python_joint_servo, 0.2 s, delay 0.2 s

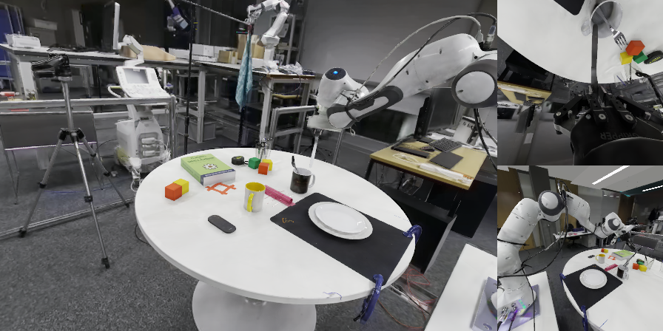R joints 10 38 -24 -84 -26 145 68, 801 -195 289, 37 -53 -77, 82 57 1, 20. Camera 172 861 576, 65 -66 -38, -67 -73 11
arm.servo_j([0.168, 0.671, -0.415, -1.468, -0.453, 2.529, 1.181])
arm.gripper.move(0.020)

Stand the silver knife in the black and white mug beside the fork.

arm.servo_j([0.174, 0.861, -0.454, -1.191, -0.461, 2.439, 1.238])
arm.gripper.move(0.000)
